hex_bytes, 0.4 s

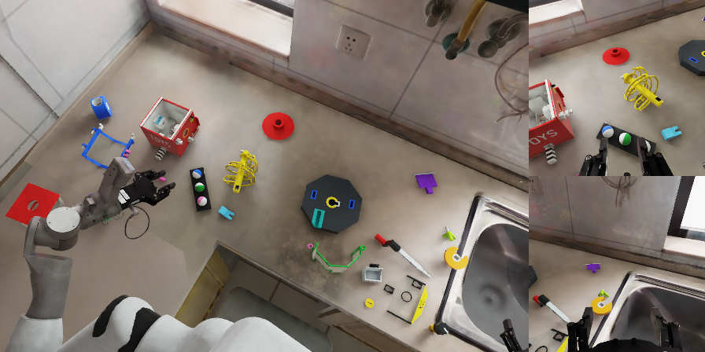R 545 803 12, 13 24 96, 99 -3 -12, 70. L -253 838 361, 65 48 60, 65 7 -76, 35. Camera 1024, 0 91 41, 100 0 0

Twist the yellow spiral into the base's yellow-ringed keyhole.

80080080080080080000081CA7FBD6A14B546E4827
